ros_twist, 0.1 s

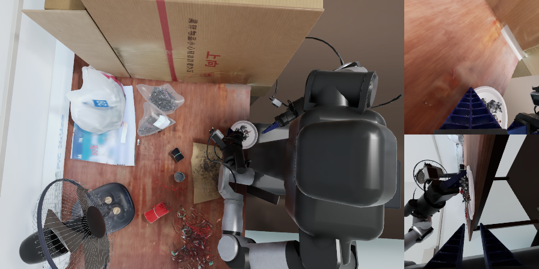R 54 -142 11, 84 54 -12, -10 -6 -99, 29. L 214 -142 12, 7 -70 -71, -62 -59 52, 0. Camera 340 -24 1163, 0 -7 -100, -100 -7 0

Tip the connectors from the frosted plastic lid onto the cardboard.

right_twist: {linear: {x: 0.000, y: 0.000, z: 0.000}, angular: {x: 0.00, y: 0.00, z: 0.00}}
right_gripper: {position: 0.028}
left_twist: {linear: {x: 0.004, y: 0.005, z: -0.005}, angular: {x: 0.03, y: 0.00, z: -0.01}}
left_gripper: {position: 0.000}
